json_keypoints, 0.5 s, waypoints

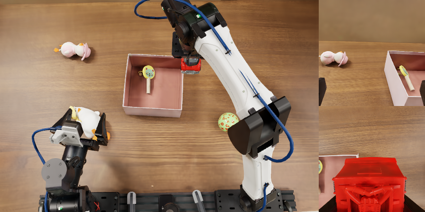R 427 -78 199, 30 -13 -94, -11 -99 10, 48. L 240 225 182, 98 -18 -7, -18 -98 7, 95. Camera 32 26 896, 31 -1 -95, -2 -100 0
{"right": {"points": [390.4, -61.9, 312.6, 430.5, -44.0, 195.9, 423.0, -111.1, 202.8]}, "left": {"points": [122.5, 246.6, 190.1, 230.2, 168.7, 185.8, 250.3, 281.2, 177.3]}}

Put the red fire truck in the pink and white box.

{"right": {"points": [378.5, 5.7, 290.3, 421.4, 16.5, 174.6, 414.8, -44.0, 182.8]}, "left": {"points": [122.5, 246.6, 190.3, 230.2, 168.7, 186.1, 250.3, 281.2, 177.7]}}
